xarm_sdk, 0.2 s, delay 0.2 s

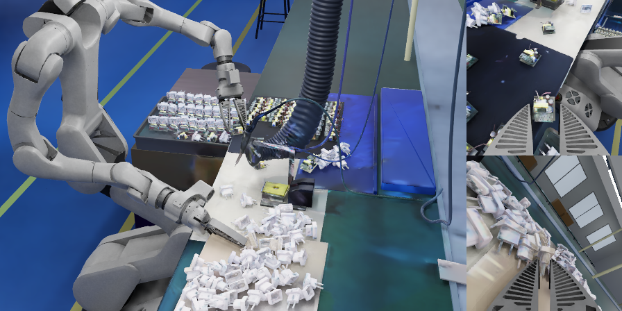R 563 -310 28, 92 -30 -23, -1 -61 79, 19. L 403 410 18, 28 -49 -83, -86 -50 1, 51. Camera 820 -1704 1066, -17 86 -48, 98 20 0
right.set_servo_cartesian([562.6, -310.5, 28.4, 106.0, -34.5, 62.5])
right.set_gripper_position(134)
left.set_servo_cartesian([402.9, 410.0, 18.0, 179.5, -34.2, -59.5])
left.set_gripper_position(365)

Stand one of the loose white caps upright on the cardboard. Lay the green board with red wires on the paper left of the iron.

right.set_servo_cartesian([564.9, -313.0, 29.1, 105.8, -34.8, 62.7])
right.set_gripper_position(48)
left.set_servo_cartesian([405.0, 406.2, 19.4, 179.4, -34.6, -59.6])
left.set_gripper_position(188)
